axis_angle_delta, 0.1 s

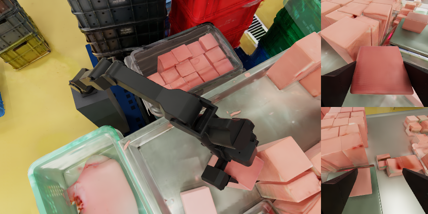R 357 -443 270, 76 0 -64, -1 -100 -2, 86. L 373 -57 192, 47 -64 -60, -80 -60 1, 80. Camera 162 -15 759, 11 31 -94, 93 -36 -1

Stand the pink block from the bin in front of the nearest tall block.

right position: 0.0 0.0 0.0; rotation: -0.53 -0.84 -0.15 0.1
left position: 0.0 -0.1 -0.9; rotation: 0.85 0.42 0.32 1.0; gripper: 8.6
